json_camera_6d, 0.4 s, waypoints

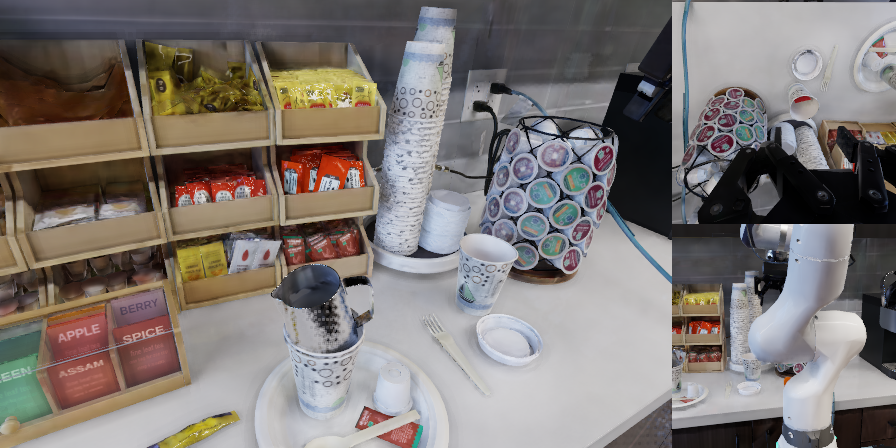R 355 -124 449, -25 74 62, -88 9 -46, 65. Camera 436, 4 -88 -48
{"arm": {"position": [0.355, -0.124, 0.449], "rotation": [0.401, 0.662, -0.633, -0.882, 0.092, -0.463], "gripper": 0.065}}

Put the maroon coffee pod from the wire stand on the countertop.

{"arm": {"position": [0.437, -0.130, 0.590], "rotation": [0.285, 0.775, -0.564, -0.944, 0.125, -0.305], "gripper": 0.066}}
